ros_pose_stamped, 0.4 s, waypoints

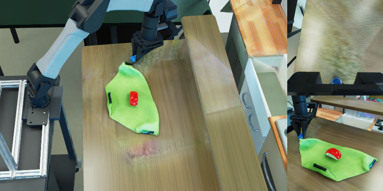R 334 196 19, -11 -5 -99, 46 -89 0, 18. Camera 327 -878 1148, 2 62 -79, 100 -3 0
pose: {position: {x: 0.3336, y: 0.1958, z: 0.0188}, orientation: {x: 0.970, y: 0.234, z: -0.062, w: 0.013}}
gripper: {position: 0.0182}

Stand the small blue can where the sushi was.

pose: {position: {x: 0.3361, y: 0.1917, z: 0.0512}, orientation: {x: 0.981, y: 0.190, z: -0.020, w: 0.041}}
gripper: {position: 0.0049}
